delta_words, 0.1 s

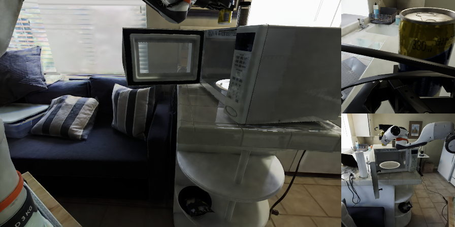R 251 -114 879, 91 25 33, 34 0 -94, 58. Camera 863, 1 43 90, 100 -3 0

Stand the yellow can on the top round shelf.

R left 26 near 10 tipaway 0 close 40
